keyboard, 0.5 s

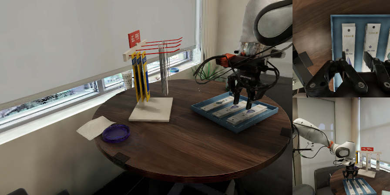R 316 327 628, -8 100 -3, -49 -1 87, 47. Camera 386, -4 39 92, 100 9 0

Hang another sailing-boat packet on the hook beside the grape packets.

> d4 f15 s3 q1 l2 x1
